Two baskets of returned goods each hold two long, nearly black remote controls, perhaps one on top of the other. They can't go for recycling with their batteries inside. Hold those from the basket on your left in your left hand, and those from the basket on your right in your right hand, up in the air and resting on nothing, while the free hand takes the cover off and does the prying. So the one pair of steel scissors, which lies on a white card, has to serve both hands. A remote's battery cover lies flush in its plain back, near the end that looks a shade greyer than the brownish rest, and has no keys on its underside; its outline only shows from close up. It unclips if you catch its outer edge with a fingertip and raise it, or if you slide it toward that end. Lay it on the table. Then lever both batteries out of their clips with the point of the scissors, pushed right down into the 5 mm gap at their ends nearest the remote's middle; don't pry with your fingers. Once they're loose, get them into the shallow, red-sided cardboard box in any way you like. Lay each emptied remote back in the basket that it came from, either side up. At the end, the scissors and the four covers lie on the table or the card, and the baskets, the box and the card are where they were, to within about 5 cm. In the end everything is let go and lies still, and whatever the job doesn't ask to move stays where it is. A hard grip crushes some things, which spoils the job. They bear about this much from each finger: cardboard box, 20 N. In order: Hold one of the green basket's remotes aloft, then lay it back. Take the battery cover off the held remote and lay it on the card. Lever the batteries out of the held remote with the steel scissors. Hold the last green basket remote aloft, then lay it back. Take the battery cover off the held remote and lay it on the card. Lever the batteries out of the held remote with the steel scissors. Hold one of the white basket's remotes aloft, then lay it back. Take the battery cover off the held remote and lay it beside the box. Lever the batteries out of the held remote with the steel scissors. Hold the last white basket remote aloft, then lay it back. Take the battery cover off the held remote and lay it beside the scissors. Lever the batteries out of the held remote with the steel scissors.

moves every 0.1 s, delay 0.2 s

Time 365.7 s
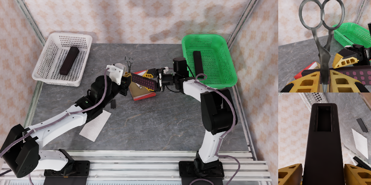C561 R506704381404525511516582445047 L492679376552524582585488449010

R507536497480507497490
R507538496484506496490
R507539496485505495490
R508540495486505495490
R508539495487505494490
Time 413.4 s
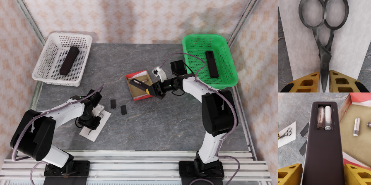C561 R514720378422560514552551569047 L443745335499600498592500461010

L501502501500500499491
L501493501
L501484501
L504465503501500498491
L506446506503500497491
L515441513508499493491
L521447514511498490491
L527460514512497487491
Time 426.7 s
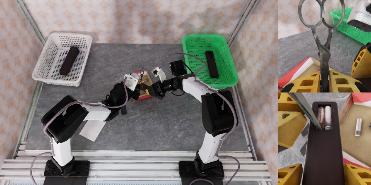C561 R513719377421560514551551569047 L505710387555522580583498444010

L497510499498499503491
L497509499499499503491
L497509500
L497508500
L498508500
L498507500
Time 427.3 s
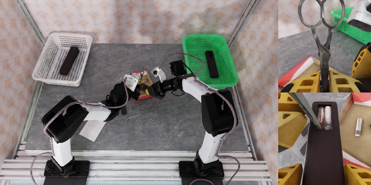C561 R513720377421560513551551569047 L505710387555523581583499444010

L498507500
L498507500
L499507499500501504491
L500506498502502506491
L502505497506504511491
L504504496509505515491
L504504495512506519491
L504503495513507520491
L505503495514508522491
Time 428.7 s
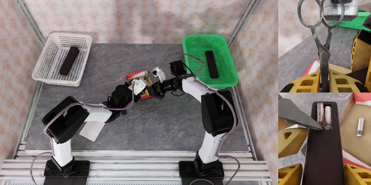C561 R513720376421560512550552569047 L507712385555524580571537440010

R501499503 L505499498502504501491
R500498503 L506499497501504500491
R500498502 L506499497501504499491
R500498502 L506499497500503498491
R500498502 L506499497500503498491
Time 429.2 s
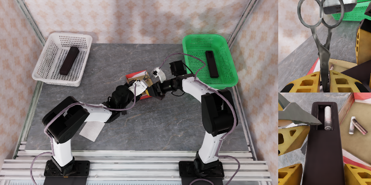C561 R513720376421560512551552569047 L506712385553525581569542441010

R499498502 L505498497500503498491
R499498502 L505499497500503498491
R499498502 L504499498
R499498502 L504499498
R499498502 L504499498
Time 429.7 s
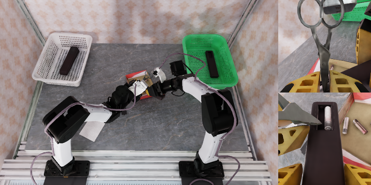C561 R514720377421560513551552569047 L506712385554524581569542441010

R499498501 L504499498
R499498501 L504499498
R499498501 L503499498
R499499501 L502499499
R499498501 L501499499
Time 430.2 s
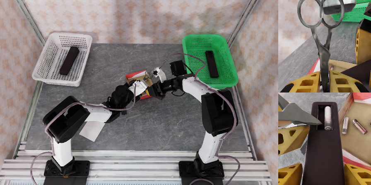C561 R514720377421560513551552569047 L506712385555524580569542441010

R499499501 L501499499
R499498501 L501498499
R499499501
R499499501
R499499501
R499499501
R499499501
R499499501 L501498500499500498491
L501496500499499496491
L502493501497498490491
L502490501495497485491
L502487502493496480491
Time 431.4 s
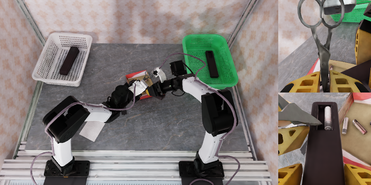C561 R514720377421560513551552569047 L506712385555524580569541440010

L501487502491496478491
L500489503490495477491
R500501498 L498490504489494477491
R500501498 L498491504488494477491
R500501498 L498492504488494477491
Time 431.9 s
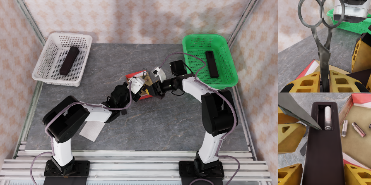C561 R513719378421560514550550570047 L506710386556521581578519441010

R501501498 L499492503490495480491
R501501498 L500492502492496483491
R498499494497499502490 L501493501496498490491
R495496490495497504490 L502494500499499496491
R495496490495497504490 L503494499
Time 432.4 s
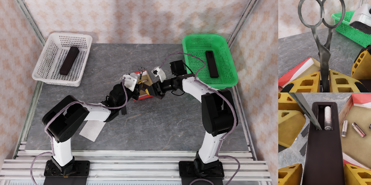C561 R513719378421559514550550570047 L505710387554520582584493446010

R495496490496497504490 L503494499
R496496491496498504490 L503494499
R496496491496498504490 L503494499
R497496492496498503490 L503497499501501501491
R497497492496498503490 L502499499501501503491
R497497493497498503490 L502503498502502508491
R498498495497499502490 L501506498503502511491
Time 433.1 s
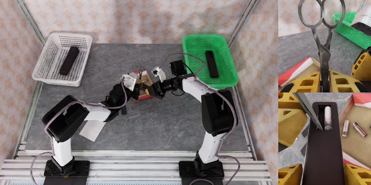C561 R513719377420559513550551570047 L505710387554520582584491447010

R499499497 L501506498503502512491
R500499498 L501507497506503516491
L501507497509504521491
L501507497512506524491
L502507497513506526491
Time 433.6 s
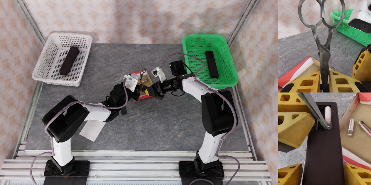C561 R512718375418557510547555569047 L505710387555521581583500444010

L502506497513506526491
R501501502 L501506497514506527491
R501501502 L500506498513505525491
L499507499510503522491
L497507501507501516491
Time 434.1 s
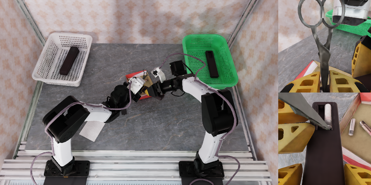C561 R512718375418557510547555569047 L507710385557520579576524439010

L496508501504500512491
L495507502502499510491
L495508502501498509491
L495508502501498508491
L494508502500498508491
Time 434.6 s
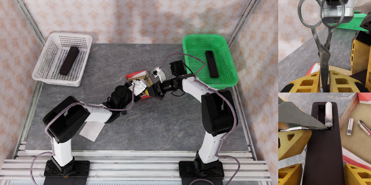C561 R513719376419558511548554569047 L508710384558520579571535439010

L494507503500498507491
L494507503500498507491
L495506503499497505491
L495504503498497502491
L495499505496496494491
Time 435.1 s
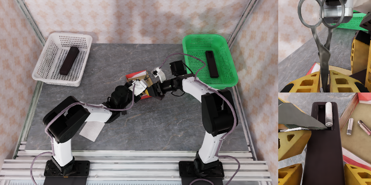C561 R513719376419558511548554569047 L508710384558520579570536439010

L494495506493494488491
L494492507491493482491
L493490508489492478491
L494487509488493474491
L495484509489493472491
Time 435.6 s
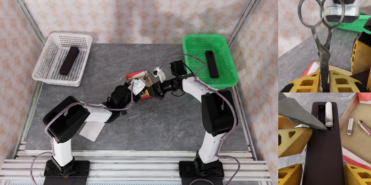C561 R513719376419558510548555569047 L508710385557521579575526439010

L496474509494495472491
L496465509499496473491
L496455510502496476491
R501501501 L496444511504496479491
R501503500497502500490 L495434512501496486491
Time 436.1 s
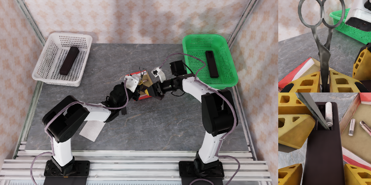C561 R512718375418557510547556569047 L505710387555520581583500444010

R501504499494504501490 L493424514497496492491
R501504500494504500490 L494426513500497493491
R501509497487506501490 L489425503501497494491
R501512493480509502490 L480434494499497497491
R501516491476510503490 L472439486500496497491
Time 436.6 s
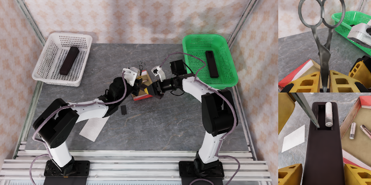C561 R511716377417554511546558567047 L505700387554527580584491446010

R501519490474510503490 L469433482504496494491
R502522490475509502490 L470435482508496492491
R502525489472510502490 L472448485508496493491
R502528489469511503490 L476459489507496494491
R503528489466513503490 L483465497507496494491
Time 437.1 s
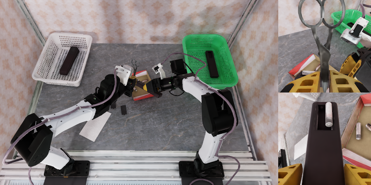C561 R510713377414549510546571554047 L497690378553534578584490447010

R503530489464513503490 L488464502508496493491
R504531488462513503490 L491462506509496492491
R504532488461513503490 L492460508510496491491
R505532489461513503490 L493458508511496490491
R505531490461513503490 L493457508511496490491
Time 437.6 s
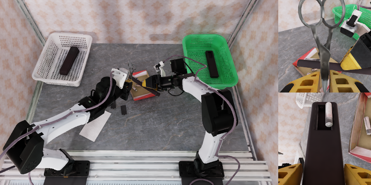C561 R508710377410542508543587525047 L493691374552538576584491447010

R505530492461513503490 L494460508511497491491
R505530493461513503490 L497466508509497492491
R505530494461514503490 L500475507507498494491
R505530494461514503490 L502483505505499496491
R505530495461514503490 L502486504504499497491
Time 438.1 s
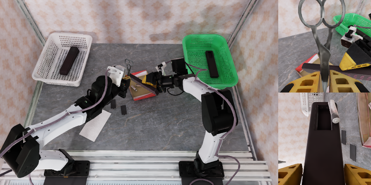C561 R507708378407536508536593495047 L491685375552531579585489448010

R505528497461513503490 L501489504503499498491
R505527499462513504490 L501492503
R506528500462514504490 L500494502
R506531501462514503490 L500497502
R506531501462514503490
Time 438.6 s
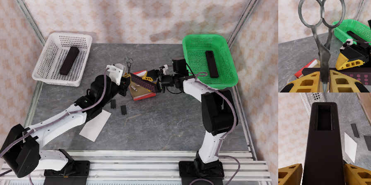C561 R507705379405530509524589462047 L492681376553526581585488448010

R506531501469511501490 L500503500
R506534500472509500490 L500503500
R506535499474509499490 L500503500
R507537498478507498490 L500503500
R507539497481506497490 L500503500
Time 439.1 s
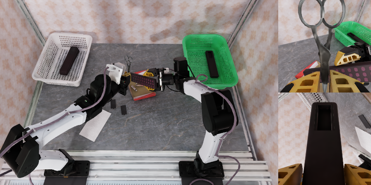C561 R507703381404525512513578439047 L492680376552526581585488449010

R507539496484505496490 L500503500
R507540496486504496490 L500503500
R506541495486504495490 L500503500
R506541495487504495490 L500503500
R506536496488503496490 L500503500
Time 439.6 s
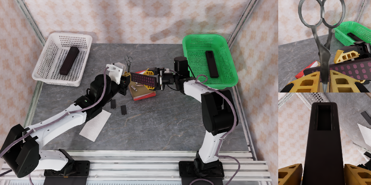C561 R507703382404524512510574434047 L492680376552526581585488449010

R504523499492503496490 L500503500
R503510502497503497490 L500503499
R502503501499502498490 L500503500
R501502500 L500503500
L500503500
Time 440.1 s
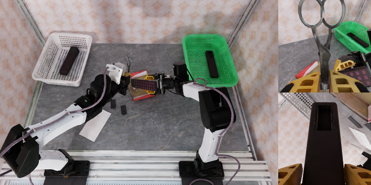C561 R508712381405528512510567426047 L492680376552526581585488449010

L500503500
L500503499
L500503499
R500498499 L500503500
R500498500 L500503500
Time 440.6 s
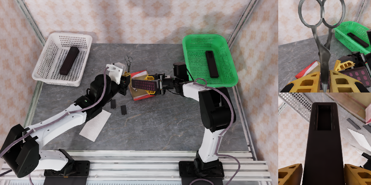C561 R508713381405529512510566425047 L492680376552526581585488449010

R500498500 L500502500
R500497500 L500502500
R500497500 L500503499
R499497500 L500502500
R500497500 L500502500
R500497500 L500502500
R500498500 L500501499
R500498500
R500498500
R500498500
R500498500520494498490 L502503497498500501491
R500498500540488495490 L504506496496499502491
R499498500557483493490 L508514490490497504491
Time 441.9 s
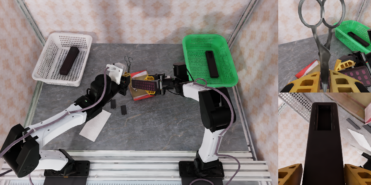C561 R508713381405529512511566426046 L492681376552527581585489449010

R500498500567481491490 L511519487484495505491
R499497500571479491490 L515524482480494507491
R499497501574479491490 L514529480477492509491
R499497501575478491490 L511535479475491511491
R499497501576478490490 L508539477474490512491
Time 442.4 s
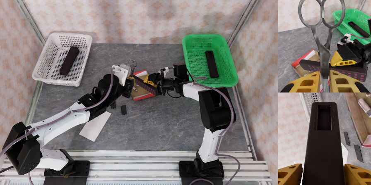C561 R508713380405529512528596492046 L497686372548543576587486453010

R505494505557485491490 L506540476473490512491
R511492508538493492490 L505540475473489512491
R522486516523502490490 L504536476475490512491
R530480524516507489490 L502533476477491512491
R531478526512509488490 L499528477481492511491
